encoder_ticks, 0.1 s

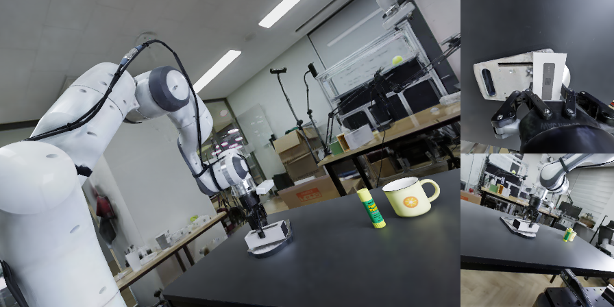R joints -2 49 21 -98 -23 142 -80, 626 201 59, -2 1 -100, -93 -36 1, 65. Camera -54 -478 339, 72 69 6, 64 -63 -44
2028,2604,2287,934,1784,3662,1143,65

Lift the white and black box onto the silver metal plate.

2033,2599,2280,907,1764,3690,1137,24
